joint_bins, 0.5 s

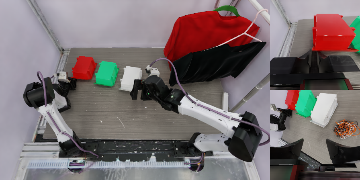R joints 48 75 54 -16 11 38, 259 -24 171, 66 46 -59, 26 -88 -40, 88. L joints 25 129 40 81 32 5, 456 418 17, 98 -13 -11, -13 -99 -1, 20. Camera -113 -7 854, 49 1 -87, -1 -100 -1

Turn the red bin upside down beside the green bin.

128 128 128 128 128 128 255 139 93 106 91 137 143 70
